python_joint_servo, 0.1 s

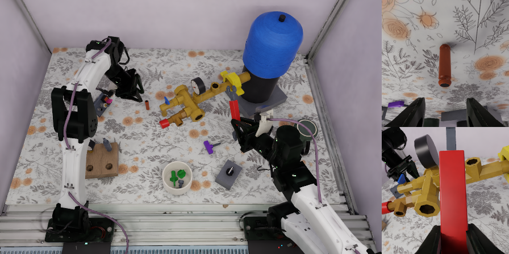R joints 18 40 22 4 -18 13, 270 -171 225, 80 56 -23, 49 -82 -29, 18. L joints -9 139 128 -76 30 -94, 460 150 87, -5 -50 -87, 100 -9 0, 36. Camera -161 4 956, 49 -4 -87, -1 -100 4
right.servo_j([0.309, 0.698, 0.388, 0.076, -0.312, 0.228])
right.gripper.move(0.018)
left.servo_j([-0.152, 2.434, 2.226, -1.326, 0.521, -1.642])
left.gripper.move(0.036)

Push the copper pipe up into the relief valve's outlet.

right.gripper.move(0.000)
left.servo_j([-0.169, 2.448, 2.205, -1.274, 0.517, -1.645])
